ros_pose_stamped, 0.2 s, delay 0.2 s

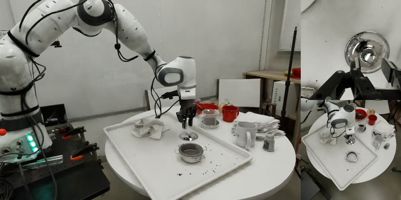R 662 -162 69, 3 2 -100, 100 9 3, 40. Camera 47 -792 485, 51 81 -29, 83 -56 -7
pose: {position: {x: 0.6617, y: -0.1615, z: 0.0690}, orientation: {x: 0.676, y: 0.737, z: 0.018, w: 0.002}}
gripper: {position: 0.0405}

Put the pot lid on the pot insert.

pose: {position: {x: 0.6646, y: -0.1629, z: 0.0440}, orientation: {x: 0.681, y: 0.732, z: 0.000, w: -0.004}}
gripper: {position: 0.0402}
